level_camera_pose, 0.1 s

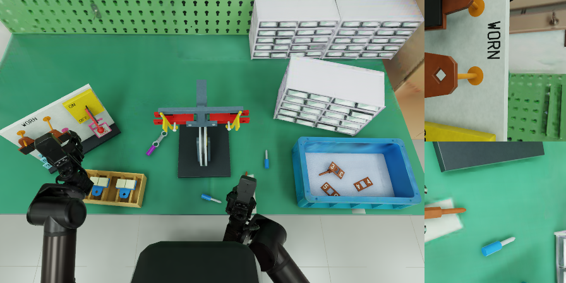R 106 917 243, 20 71 68, 96 0 -28, 29. L -495 793 381, -56 32 76, 80 0 59, 70. Camera 990, 0 90 43, 100 0 0
R526729311520571568596500472029 L376698345444532576580500559070

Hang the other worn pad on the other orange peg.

R526729311520571568596500472030 L376698346444532576580500559029
